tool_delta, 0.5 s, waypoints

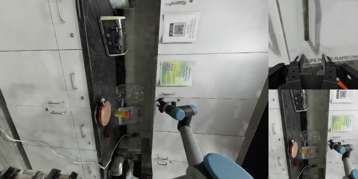R 802 -163 -294, 96 26 -9, -9 -1 -100, 40. Camera 326, 98 9 -20, 9 -100 0

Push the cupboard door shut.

R493502476500500500540
